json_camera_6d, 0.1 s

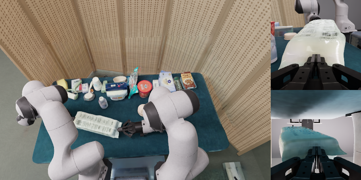R -105 273 1056, -99 15 5, 10 84 -53, 1. L -446 208 1113, 98 21 0, -18 83 -53, 1. Camera 1136, 0 -54 -84
{"right": {"position": [-0.105, 0.273, 1.056], "rotation": [0.117, 0.519, 0.847, 0.100, 0.842, -0.530], "gripper": 0.001}, "left": {"position": [-0.446, 0.208, 1.113], "rotation": [0.106, -0.515, -0.851, -0.179, 0.832, -0.525], "gripper": 0.001}}

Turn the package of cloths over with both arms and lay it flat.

{"right": {"position": [-0.110, 0.270, 1.058], "rotation": [0.088, 0.528, 0.845, 0.116, 0.837, -0.535], "gripper": 0.000}, "left": {"position": [-0.439, 0.204, 1.104], "rotation": [0.073, -0.523, -0.849, -0.179, 0.831, -0.527], "gripper": 0.000}}
